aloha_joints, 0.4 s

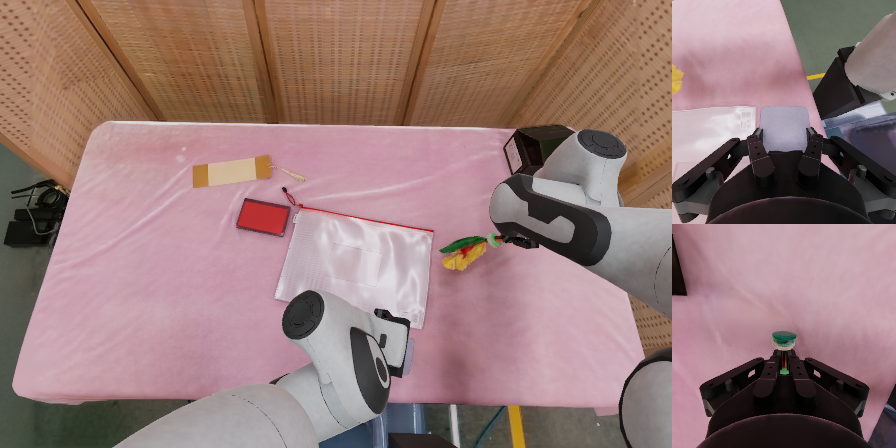R joints -25 23 9 -122 -8 139 27, 532 -407 76, -9 -1 -100, -99 -13 9, 7. L joints -27 8 -26 -149 -79 161 79, 268 -131 81, -10 -49 -87, -98 20 0, 57. Camera 233 -13 862, 37 0 -93, 3 -100 1
[-0.469, 0.138, -0.456, -2.592, -1.382, 2.808, 1.384, 0.67, -0.432, 0.394, 0.155, -2.125, -0.142, 2.430, 0.476, 0.08]

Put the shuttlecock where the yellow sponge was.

[-0.513, 0.317, -0.496, -2.481, -1.498, 2.907, 1.509, 0.45, -0.426, 0.538, 0.124, -1.960, -0.142, 2.405, 0.515, 0.08]
